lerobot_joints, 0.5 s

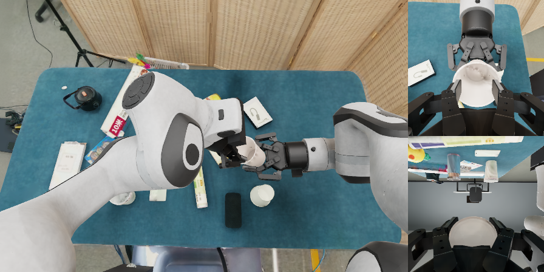R joints 1 16 -19 -133 69 84 -18, 435 -140 218, -8 98 -17, -100 -8 0, 48. L joints -24 -7 -9 -134 -48 140 41, 433 -111 297, 4 -58 -81, -100 -8 1, 45. Camera 232 -36 865, 37 3 -93, 8 -100 0
{"right_j1.pos": 1.2, "right_j2.pos": 16.4, "right_j3.pos": -19.0, "right_j4.pos": -133.5, "right_j5.pos": 69.1, "right_j6.pos": 83.7, "right_j7.pos": -18.3, "right_grip.pos": 56, "left_j1.pos": -23.7, "left_j2.pos": -6.8, "left_j3.pos": -9.0, "left_j4.pos": -134.0, "left_j5.pos": -47.8, "left_j6.pos": 140.0, "left_j7.pos": 41.4, "left_grip.pos": 53}

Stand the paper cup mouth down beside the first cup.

{"right_j1.pos": 1.1, "right_j2.pos": 16.4, "right_j3.pos": -19.1, "right_j4.pos": -133.5, "right_j5.pos": 69.1, "right_j6.pos": 83.7, "right_j7.pos": -18.3, "right_grip.pos": 56, "left_j1.pos": -22.9, "left_j2.pos": -9.0, "left_j3.pos": -8.5, "left_j4.pos": -134.1, "left_j5.pos": -46.3, "left_j6.pos": 137.8, "left_j7.pos": 40.6, "left_grip.pos": 24}
